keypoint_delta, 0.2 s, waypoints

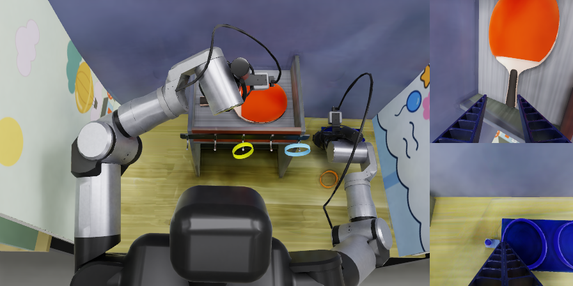R 394 1194 561, 0 77 64, 100 1 -1, 3. L 21 814 524, 14 87 48, 7 47 -88, 47. Camera 1255, -1 91 41, 100 2 0

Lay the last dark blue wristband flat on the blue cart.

R501498500459499500539500500 L500500500501503496500499504
